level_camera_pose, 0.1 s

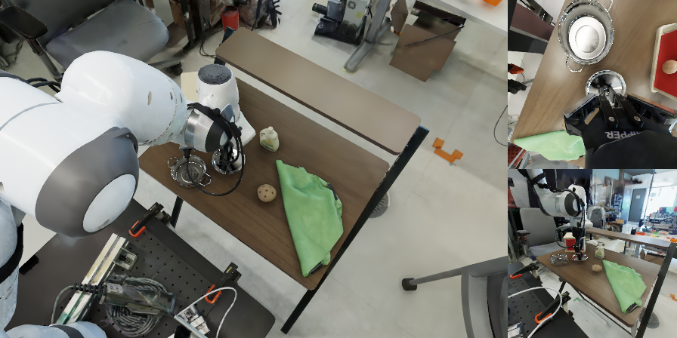R -77 877 494, 1 100 0, 3 0 100, 17. Camera 915, 0 89 46, 100 0 0
R481719373501600500503500600017

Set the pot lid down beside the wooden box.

R482721374500600500500500600000
